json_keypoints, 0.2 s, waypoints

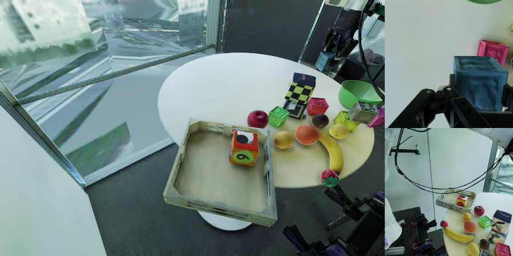R 592 -347 196, -2 -1 -100, -83 56 1, 50. Camera 315 448 518, 58 -38 -72, -55 -84 0
{"arm": {"points": [594.8, -345.7, 316.2, 621.1, -366.3, 195.8, 562.9, -327.4, 196.8]}}

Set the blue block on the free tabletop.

{"arm": {"points": [604.1, -380.2, 281.7, 615.3, -389.1, 161.6, 592.7, -369.7, 161.8]}}
